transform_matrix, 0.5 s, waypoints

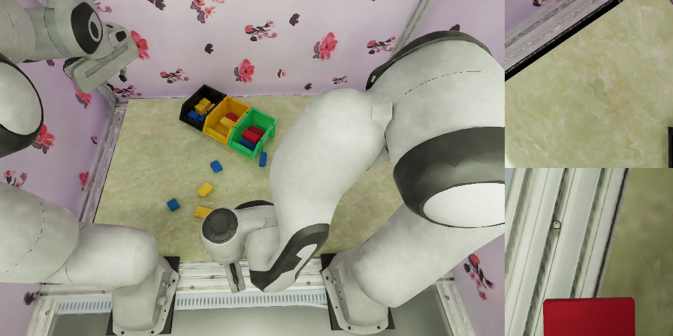R 44 57 86, 0 0 -100, 96 28 0, 31. L 499 390 313, -1 0 -100, 83 -55 -1, 37. Camera -115 1 851, 51 -1 -86, -2 -100 0
right matrix: -0.278 0.960 0.005 0.044 0.960 0.278 -0.002 0.057 -0.003 0.004 -1.000 0.086; gripper: 0.031
left matrix: 0.555 0.832 -0.006 0.499 0.832 -0.555 0.001 0.390 -0.002 -0.006 -1.000 0.313; gripper: 0.037

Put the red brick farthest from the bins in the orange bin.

right matrix: -0.281 0.960 0.002 0.046 0.960 0.281 -0.002 0.055 -0.003 0.002 -1.000 0.087; gripper: 0.012
left gripper: 0.038
